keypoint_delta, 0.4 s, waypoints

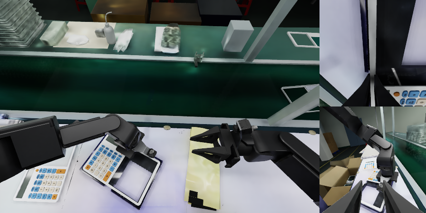R 99 382 104, -100 0 0, 0 17 99, 33. L -105 611 153, 1 100 0, -47 0 -88, 6. Base. Camera 651, 1 86 50, 100 -1 0

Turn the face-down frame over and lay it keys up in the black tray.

R500500500500499496500501505 L500502500494500489506500511 B500500500
